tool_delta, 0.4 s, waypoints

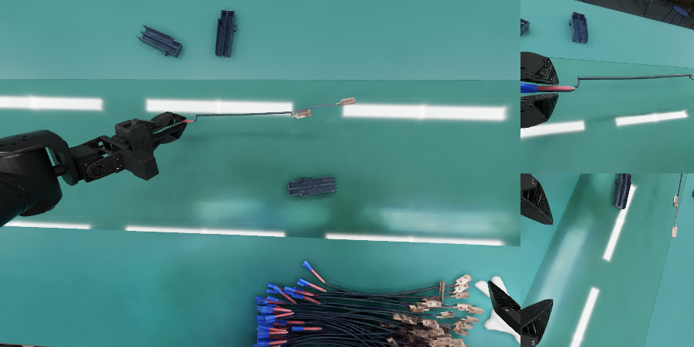R 434 504 -152, -21 82 53, 94 1 35, 92. L -246 647 176, 53 69 49, -5 61 -79, 10. Camera 725, -6 100 6, 100 6 0

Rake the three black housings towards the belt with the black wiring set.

L421461476533463449490
